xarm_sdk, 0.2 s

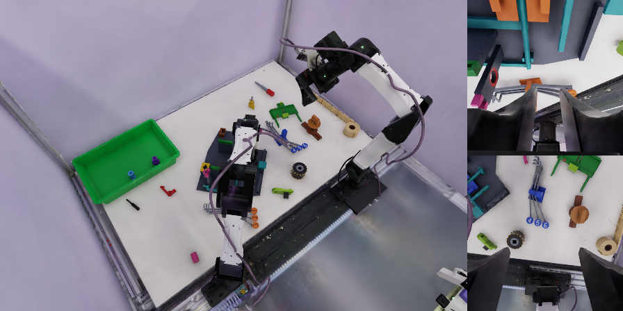R 275 -265 305, 50 7 -86, 11 -99 -1, 87. L 246 60 98, 0 0 -100, -70 -71 0, 31. Camera -167 411 1055, 45 -33 -83, -60 -80 0
right.set_servo_cartesian([275.2, -264.9, 304.7, -179.1, -30.4, 6.0])
right.set_gripper_position(850)
left.set_servo_cartesian([245.8, 59.5, 98.3, -179.7, 0.0, -44.7])
left.set_gripper_position(306)

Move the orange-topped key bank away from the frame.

right.set_servo_cartesian([275.2, -265.0, 304.9, -179.1, -30.4, 6.0])
left.set_servo_cartesian([219.7, 119.4, 132.1, -179.5, -9.9, -38.6])
left.set_gripper_position(410)
